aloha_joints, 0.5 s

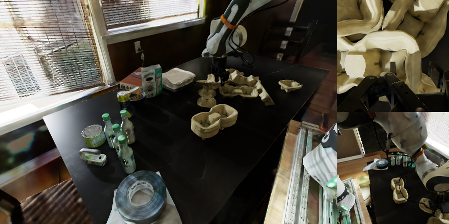R joints -25 36 -9 -111 -9 148 -82, 498 -376 103, -8 -16 -98, -84 54 -2, 52. Camera 199 506 540, 50 -64 -58, -80 -59 -4
[-0.443, 0.629, -0.164, -1.944, -0.158, 2.579, -1.424, 0.59]

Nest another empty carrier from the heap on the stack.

[-0.452, 0.663, -0.160, -1.929, -0.147, 2.601, -1.419, 0.54]
